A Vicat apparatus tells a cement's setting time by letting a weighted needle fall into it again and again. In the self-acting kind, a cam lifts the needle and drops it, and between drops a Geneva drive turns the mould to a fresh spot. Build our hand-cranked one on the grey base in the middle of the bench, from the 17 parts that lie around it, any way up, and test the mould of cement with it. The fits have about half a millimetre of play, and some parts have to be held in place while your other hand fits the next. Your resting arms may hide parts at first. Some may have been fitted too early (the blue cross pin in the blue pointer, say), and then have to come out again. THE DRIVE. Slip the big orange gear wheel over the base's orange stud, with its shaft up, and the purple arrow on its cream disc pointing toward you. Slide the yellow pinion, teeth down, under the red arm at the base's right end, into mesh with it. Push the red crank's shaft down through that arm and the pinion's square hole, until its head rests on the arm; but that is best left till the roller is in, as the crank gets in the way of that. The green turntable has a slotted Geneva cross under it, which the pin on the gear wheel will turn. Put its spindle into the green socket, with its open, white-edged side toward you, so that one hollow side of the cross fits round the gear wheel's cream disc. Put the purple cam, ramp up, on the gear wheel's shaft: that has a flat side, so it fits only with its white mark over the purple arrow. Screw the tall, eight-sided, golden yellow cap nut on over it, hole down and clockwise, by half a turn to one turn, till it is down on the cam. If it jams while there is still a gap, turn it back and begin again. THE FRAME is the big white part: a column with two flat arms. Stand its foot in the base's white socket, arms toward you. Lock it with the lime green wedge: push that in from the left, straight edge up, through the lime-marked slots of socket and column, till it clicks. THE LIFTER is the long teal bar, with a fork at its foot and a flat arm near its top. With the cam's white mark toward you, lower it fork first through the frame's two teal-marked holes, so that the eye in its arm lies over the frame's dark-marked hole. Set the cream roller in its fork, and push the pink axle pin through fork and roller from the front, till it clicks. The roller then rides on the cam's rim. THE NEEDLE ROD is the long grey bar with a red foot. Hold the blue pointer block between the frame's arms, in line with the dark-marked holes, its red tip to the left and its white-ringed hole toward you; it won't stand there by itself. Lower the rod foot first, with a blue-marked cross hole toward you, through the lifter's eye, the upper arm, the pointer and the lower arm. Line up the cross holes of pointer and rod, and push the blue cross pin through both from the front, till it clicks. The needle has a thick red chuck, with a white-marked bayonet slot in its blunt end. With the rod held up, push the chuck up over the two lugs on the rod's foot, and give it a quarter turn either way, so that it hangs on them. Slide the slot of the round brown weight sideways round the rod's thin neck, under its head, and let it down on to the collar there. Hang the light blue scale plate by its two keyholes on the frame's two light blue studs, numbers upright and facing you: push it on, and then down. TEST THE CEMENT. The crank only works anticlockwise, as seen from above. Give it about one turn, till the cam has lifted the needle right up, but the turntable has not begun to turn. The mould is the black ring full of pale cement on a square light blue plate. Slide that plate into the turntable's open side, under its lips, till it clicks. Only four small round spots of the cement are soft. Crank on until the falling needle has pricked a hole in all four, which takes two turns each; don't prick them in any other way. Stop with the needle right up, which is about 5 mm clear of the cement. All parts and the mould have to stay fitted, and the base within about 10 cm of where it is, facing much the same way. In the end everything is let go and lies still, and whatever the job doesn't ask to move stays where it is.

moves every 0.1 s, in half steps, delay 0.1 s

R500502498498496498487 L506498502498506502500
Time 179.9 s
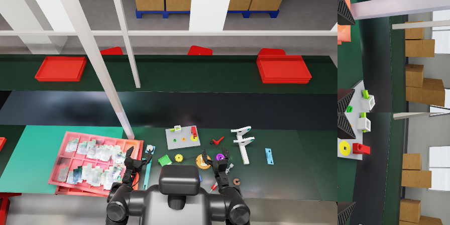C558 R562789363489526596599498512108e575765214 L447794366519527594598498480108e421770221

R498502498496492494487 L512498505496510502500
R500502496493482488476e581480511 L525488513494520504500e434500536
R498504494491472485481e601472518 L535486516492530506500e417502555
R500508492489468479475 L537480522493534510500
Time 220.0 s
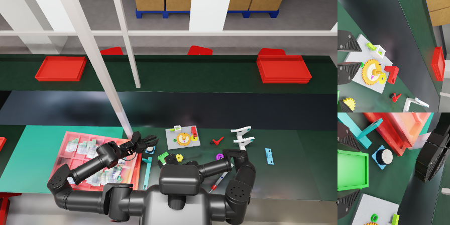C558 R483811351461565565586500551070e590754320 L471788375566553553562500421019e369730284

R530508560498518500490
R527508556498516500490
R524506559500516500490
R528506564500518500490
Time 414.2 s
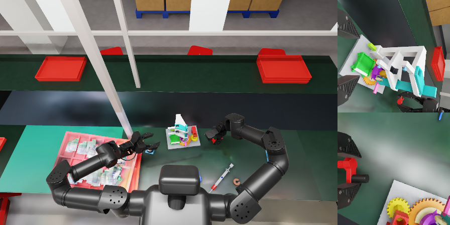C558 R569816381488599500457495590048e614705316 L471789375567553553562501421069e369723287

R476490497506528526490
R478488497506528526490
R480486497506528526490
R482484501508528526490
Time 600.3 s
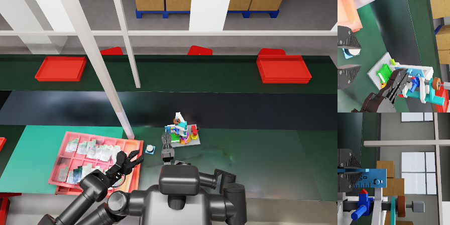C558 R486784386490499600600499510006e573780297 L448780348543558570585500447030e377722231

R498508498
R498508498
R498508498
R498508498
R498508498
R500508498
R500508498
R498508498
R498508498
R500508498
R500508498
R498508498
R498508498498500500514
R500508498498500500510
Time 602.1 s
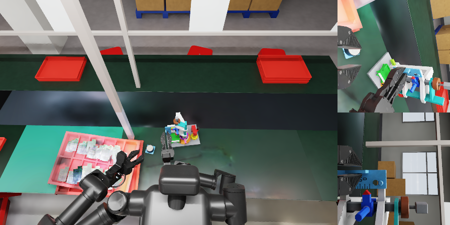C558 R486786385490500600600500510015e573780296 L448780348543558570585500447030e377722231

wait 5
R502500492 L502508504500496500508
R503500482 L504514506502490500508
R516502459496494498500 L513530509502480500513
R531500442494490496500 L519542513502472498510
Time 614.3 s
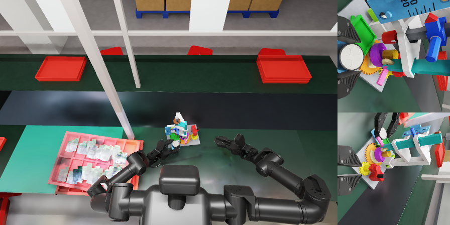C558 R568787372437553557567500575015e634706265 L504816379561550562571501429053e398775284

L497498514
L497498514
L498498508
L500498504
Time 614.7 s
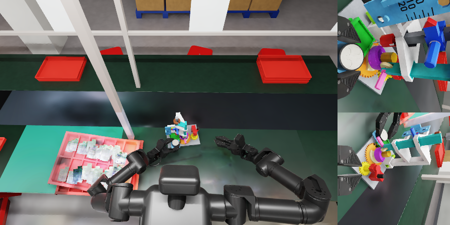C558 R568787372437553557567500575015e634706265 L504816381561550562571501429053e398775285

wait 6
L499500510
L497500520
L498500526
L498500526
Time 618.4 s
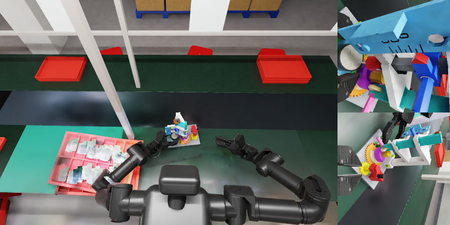C558 R568787372437554556566500575015e634706266 L502816394561550561571501429062e402775293

R482500529495488486508 L471478476
R472502540493480478508 L462470464
R465496550493476476509 L455466459
R465492554493478476506 L455464457
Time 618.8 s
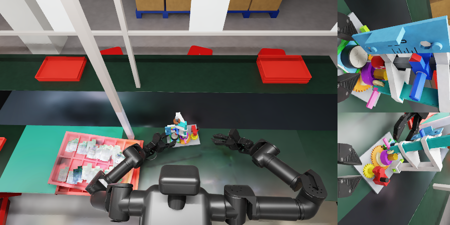C558 R564790376439565544557498582021e634712272 L496811388561550561571501429062e396772289

R476488537497488486500 L470478474
R474488536497486488506 L473476476
R474504540491480479505 L462468464
R472494536495486488500 L471476476
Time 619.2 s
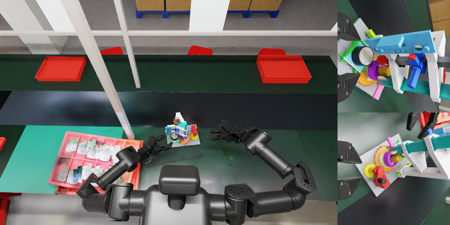C558 R560791383444576532545496589027e631722284 L490805381561550561571500429062e387766283

R474490532497488490505 L469474484500504502500
R486502531493486482500 L455460485498508502500
R470498532493484484500 L447452493500508502500
R476500531493486486500 L450454495498508502500e463440490
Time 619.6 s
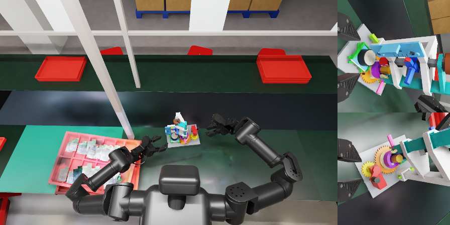C558 R555791389450583523535496594032e625728298 L482798377563551558568500427062e379756280

R480502527493488486500 L454460495498508502500
R483502525495490488500 L458464498500508504500
R485500519497492490500 L466472498500508504500
R491500515498494492500 L474478502
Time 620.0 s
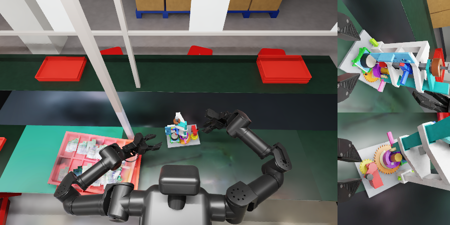C558 R551791394456589515526497596033e618729309 L473791375566553554563500422062e373744279

R489502515496492492500 L486492501
R489502517496492492500 L494500500
R487502515498492492500
R491502515498494492500
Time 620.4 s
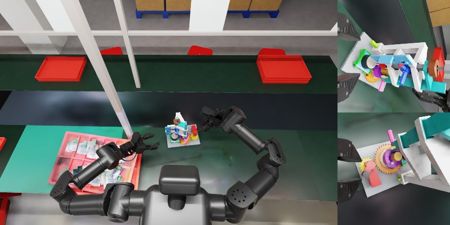C558 R549792397461591510521498598033e613728315 L471789375566553553562500422062e371740279

R493502512496494492500
R493500512498494494500
R491500513498494494500
R494502506
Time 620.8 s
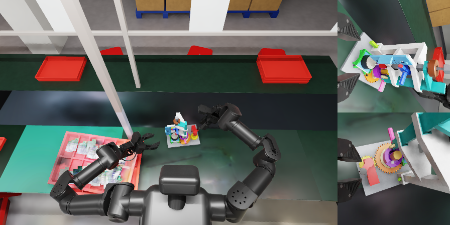C558 R547792400465593506516500599033e609727320 L471789375566553553562501422062e371740279

R498500504
R502500502
hold
hold
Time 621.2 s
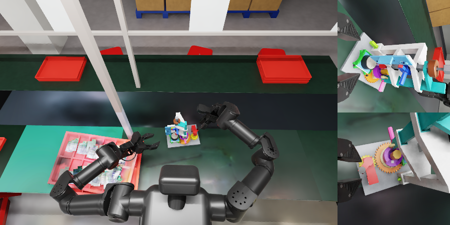C558 R547792400466594505516500599033e608726321 L471789375566553553562501422062e371740279

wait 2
R500508500
R498514500
R492528500
R488534499
R492528496
R494524498
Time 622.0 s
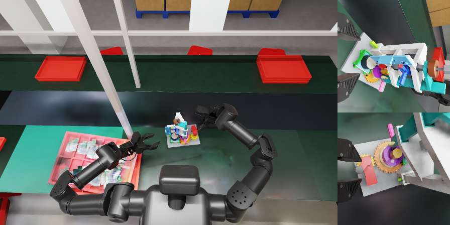C558 R545797401466594505515500599033e607728321 L471789375566553553562501422062e371740279

R494522500500500498500
R492522500
R494516500
R496514500
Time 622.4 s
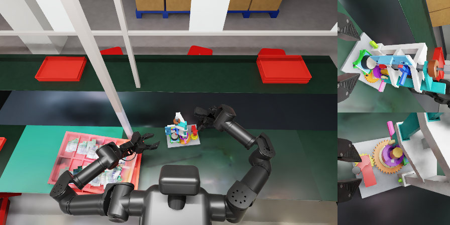C558 R544801401467594505515500599033e605730322 L471789375566553553562501422062e371740279

R496514500
R494516500
R496516500
R496510500
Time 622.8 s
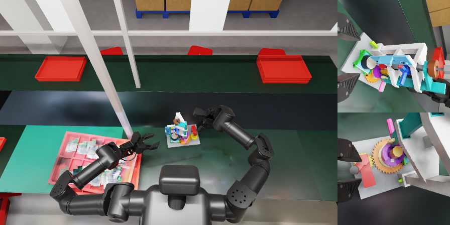C558 R543803401467594505515500599033e605731322 L471789375566553553562501422062e371740279

R498504500
R500502500500500500467
R500502500500502500467
R500502500500502500477
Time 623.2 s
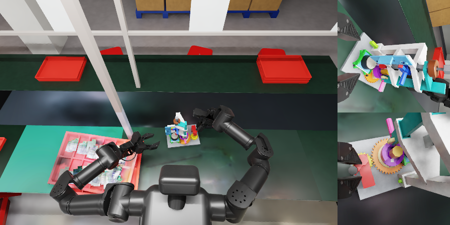C558 R543804401467594505515500599020e604731322 L471789375566553553562501422062e371740279

R500502500500500500484
R500502500500500500484
R500502498500500500484
R500500498
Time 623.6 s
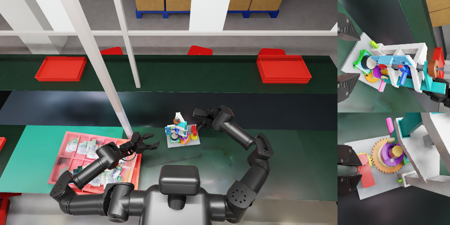C558 R543804401467594505516500599016e604731322 L471789375566553553562501422062e371740279

R500500498
R502502500
R502502500
R498502502
R494502504
R486502509
R481502509
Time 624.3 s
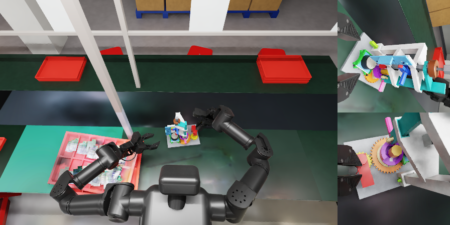C558 R542804402466594505516500599016e604731323 L471789375566553553562501422062e371740279

R476502507
R474502504
R474502500
R476502495
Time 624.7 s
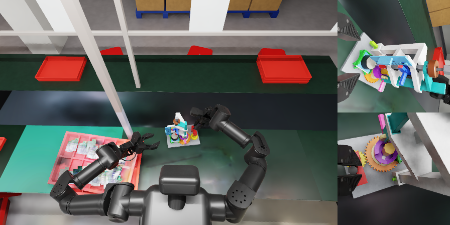C558 R538804403467594505516500599016e601732325 L471789375566553553562501422062e371740279

R473502492
R473502486
R475502481
R477502477
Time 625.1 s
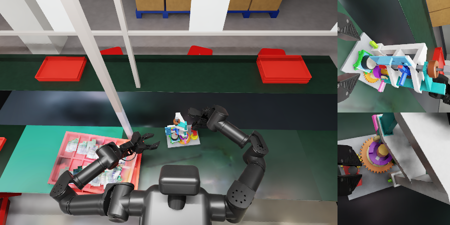C558 R535804402467594506517499599016e600732326 L471789375566553553562501422062e371740279

R478502473
R482502471
R492502472
R496502472
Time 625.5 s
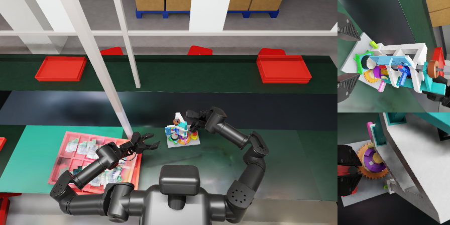C558 R531804398467594506516499599016e600733325 L471789375566553553562501422062e371740279

R502502472
R506502474
R511502475
R515502477
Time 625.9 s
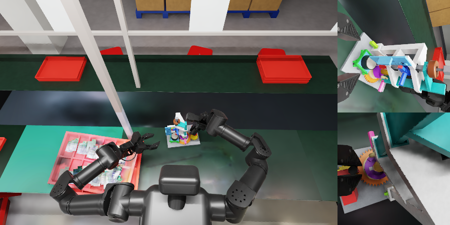C558 R531804394467594506515499599016e603733323 L471789375566553553562501422062e371740279

R519502481
R521502483
R523502487
R525502490
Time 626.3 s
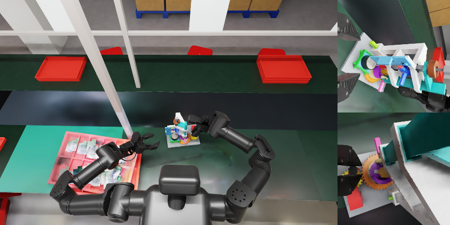C558 R535804390467594506515499599016e607733320 L471789375566553553562501422062e371740279

R526502494
R528502498
R528502502
R528502506
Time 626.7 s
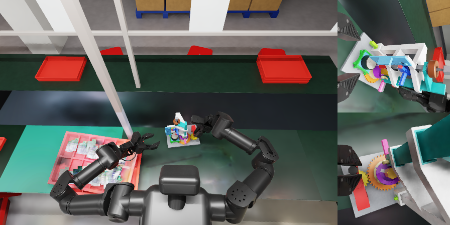C558 R538804389466594505515500599016e609732318 L471789375566553553562501422062e371740279

R527502512
R527502516
R525502521
R523502525
